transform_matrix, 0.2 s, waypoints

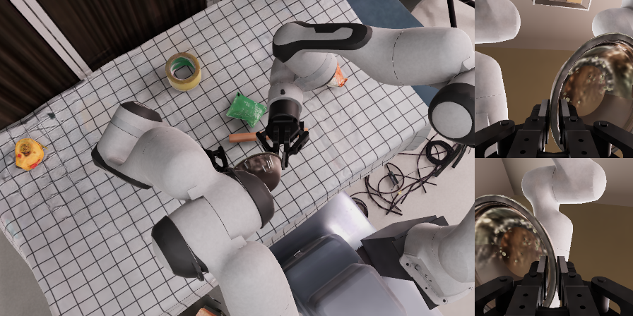R 366 64 276, -79 52 33, -47 -86 22, 9. L 375 193 276, -82 -43 37, 40 -90 -17, 8. Camera 227 242 1184, 20 -10 -97, -44 -90 0
right matrix: -0.400 -0.468 -0.788 0.366 -0.018 -0.856 0.517 0.064 -0.916 0.221 0.334 0.276; gripper: 0.009
left matrix: -0.410 0.401 -0.819 0.375 -0.014 -0.901 -0.434 0.193 -0.912 -0.167 0.375 0.276; gripper: 0.008

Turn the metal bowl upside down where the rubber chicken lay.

right matrix: -0.501 -0.413 -0.761 0.362 0.000 -0.879 0.477 0.061 -0.866 0.239 0.440 0.284; gripper: 0.000
left matrix: -0.498 0.411 -0.764 0.361 -0.002 -0.881 -0.473 0.189 -0.867 -0.234 0.439 0.287; gripper: 0.000
